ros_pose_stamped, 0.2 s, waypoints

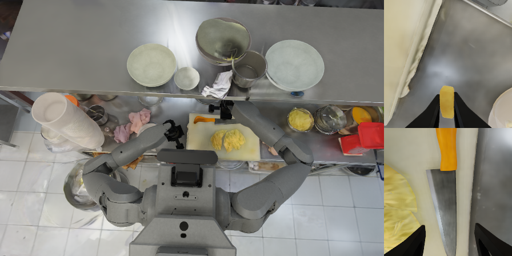R 543 -204 131, -1 2 -100, 100 -1 -1, 53. L 402 82 93, 6 -13 -99, -43 89 -14, 15. Camera 24 -9 1409, 32 0 -95, 4 -100 1
right_pose: {position: {x: 0.5435, y: -0.2035, z: 0.1307}, orientation: {x: -0.712, y: -0.702, z: -0.003, w: 0.010}}
right_gripper: {position: 0.0526}
left_pose: {position: {x: 0.4020, y: 0.0820, z: 0.0931}, orientation: {x: -0.221, y: 0.973, z: -0.069, w: 0.014}}
left_gripper: {position: 0.0149}

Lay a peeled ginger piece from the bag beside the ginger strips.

right_pose: {position: {x: 0.5437, y: -0.2036, z: 0.1308}, orientation: {x: -0.712, y: -0.702, z: -0.003, w: 0.010}}
right_gripper: {position: 0.0544}
left_pose: {position: {x: 0.4027, y: -0.0020, z: 0.0994}, orientation: {x: -0.216, y: 0.973, z: -0.074, w: 0.017}}
left_gripper: {position: 0.0000}
